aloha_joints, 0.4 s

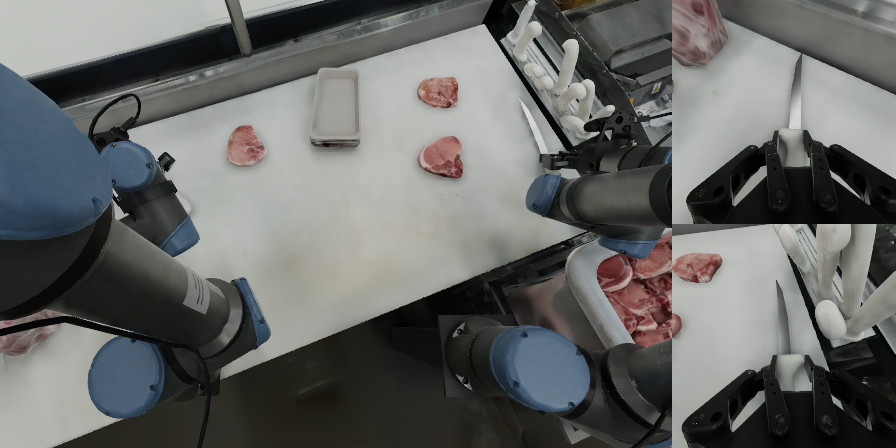R joints -110 -112 -138 10 105 -26, 450 -542 20, 54 8 -84, 14 -99 0, 44. L joints -61 -102 -152 12 101 -20, 393 426 21, 31 38 -88, 77 -63 0, 40. Camera 70 8 749, 28 -2 -96, -2 -100 2
[-1.061, -1.781, -2.658, 0.203, 1.755, -0.347, 0.45, -1.924, -1.952, -2.412, 0.169, 1.838, -0.445, 0.50]

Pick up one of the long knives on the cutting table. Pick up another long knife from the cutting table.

[-1.070, -1.745, -2.667, 0.174, 1.759, -0.354, 0.00, -1.904, -1.914, -2.437, 0.161, 1.830, -0.425, 0.04]
